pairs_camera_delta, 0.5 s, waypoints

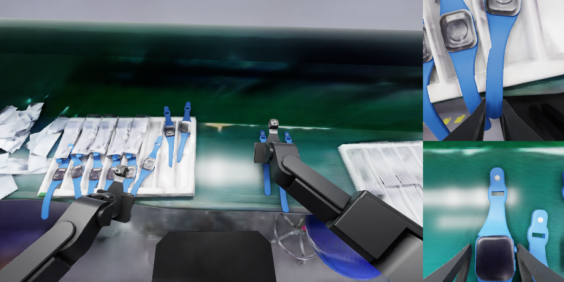R 191 43 673, 1 6 100, 100 5 -2, 54. L -250 181 572, 7 16 99, 98 19 -10, 19. Base. Camera 625, 1 -50 -87

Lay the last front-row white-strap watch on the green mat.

R: position x=-5 y=-1 z=-21 rotation rx=-2.4 ry=-0.9 rz=+1.5 grip=+3 | L: position x=+5 y=-8 z=-19 rotation rx=-3.0 ry=+1.0 rz=-2.7 grip=-19 | base forward=+0 left=+0 turn_left=+0.0
